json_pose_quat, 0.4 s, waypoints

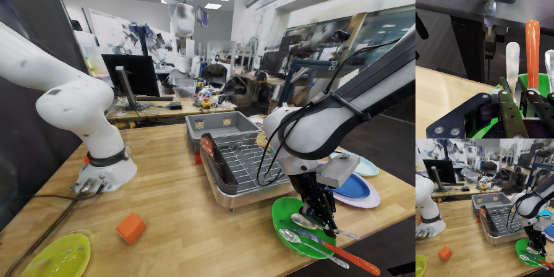R 329 188 87, -69 -21 -69, -27 96 -2, 12. Camera 272 552 469, 80 -25 -55, -28 -96 2
{"arm": {"position": [0.329, 0.188, 0.087], "rotation": [0.389, 0.122, -0.911, 0.064], "gripper": 0.012}}

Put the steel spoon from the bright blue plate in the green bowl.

{"arm": {"position": [0.328, 0.195, 0.088], "rotation": [0.396, 0.123, -0.908, 0.051], "gripper": 0.000}}
